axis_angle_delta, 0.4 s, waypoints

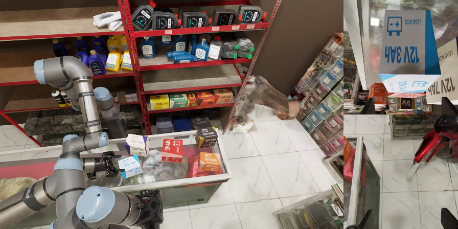R 367 -459 412, 46 -2 -89, -2 -100 1, 88. L 162 -122 143, 79 20 -58, -25 97 0, 88. Camera 395 -570 1141, 7 61 -79, 99 -12 0

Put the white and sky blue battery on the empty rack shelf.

left position: 4.3 1.3 -4.1; rotation: 0.54 -0.26 -0.80 0.1
